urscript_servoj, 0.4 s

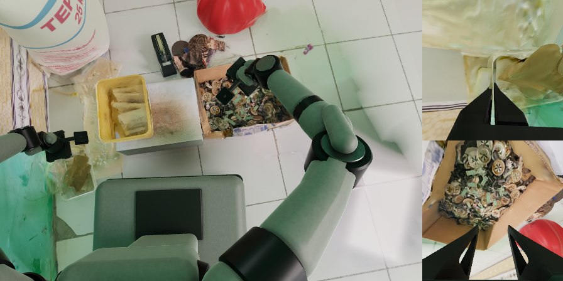R joints -62 42 -79 -70 -28 -14 -48, 494 -255 183, 15 -4 -99, 73 68 9, 55. L joints -56 41 -111 -52 33 6 -37, 306 386 40, -19 0 -98, -95 -26 19, 2. Camera 154 -117 985, 18 -3 -98, -5 -100 2
servoj([-1.0756, 0.7251, -1.3734, -1.2216, -0.4899, -0.2474, -0.8461]) # right
rq_move(99) # right
servoj([-0.9778, 0.7071, -1.9408, -0.9146, 0.5823, 0.1120, -0.6407]) # left
rq_move(250) # left

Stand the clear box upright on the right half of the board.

rq_move(97) # right
servoj([-1.1607, 0.7962, -2.0185, -1.1116, 0.6114, 0.1663, -0.6683]) # left
rq_move(255) # left
